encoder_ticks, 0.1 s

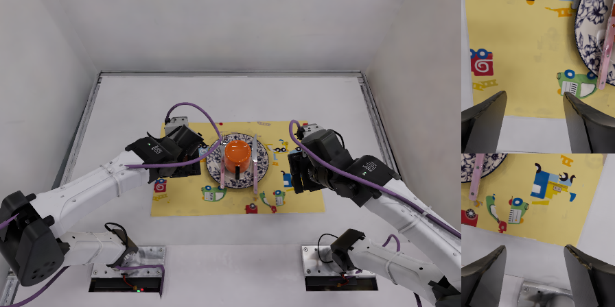R joints 37 55 51 -53 12 18, 190 -193 174, 55 14 -82, 26 -97 1, 59. L joints -42 75 55 -45 -23 -42, 241 149 138, 55 3 -83, 9 -100 2, 59. Camera -111 12 851, 49 0 -87, 0 -100 0
2469,2673,2626,1440,2186,2256,59,1571,2900,2679,1538,1781,1572,59

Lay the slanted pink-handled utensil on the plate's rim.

2469,2673,2626,1440,2186,2256,60,1576,2891,2661,1528,1782,1589,60
